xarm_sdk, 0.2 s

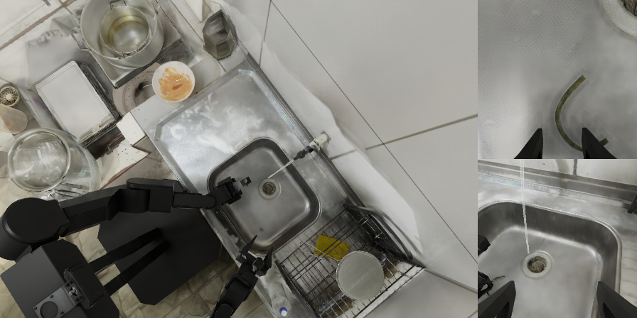R 441 -231 275, 86 31 -42, 34 -94 0, 64. L 481 -15 26, 38 -4 -92, -12 -99 -1, 30. Camera 489 -26 1287, 6 8 -99, 81 -58 0
right.set_servo_cartesian([441.3, -231.1, 275.1, -179.7, -65.5, 19.5])
right.set_gripper_position(542)
left.set_servo_cartesian([481.3, -15.3, 25.8, -179.5, -22.3, -7.2])
left.set_gripper_position(253)

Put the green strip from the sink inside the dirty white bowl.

right.set_servo_cartesian([441.2, -231.1, 275.0, -179.7, -65.5, 19.4])
right.set_gripper_position(553)
left.set_servo_cartesian([491.9, -12.6, 12.3, -179.2, -22.2, -6.8])
